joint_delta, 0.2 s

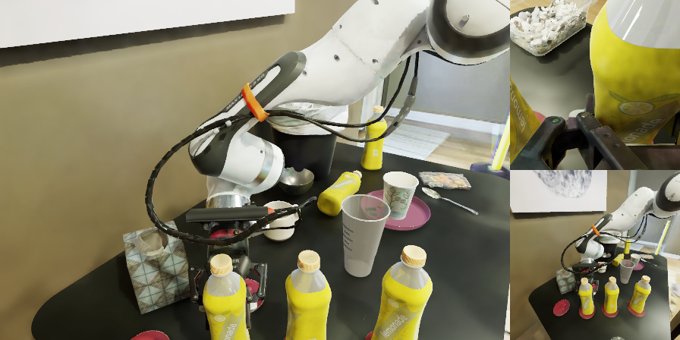R joints 4 60 16 -82 37 105 40, 506 349 94, -58 62 -52, 73 68 0, 61. Camera 219 573 564, 61 -65 -46, -75 -66 -5

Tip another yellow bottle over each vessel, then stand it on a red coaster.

R502501500501500504502461
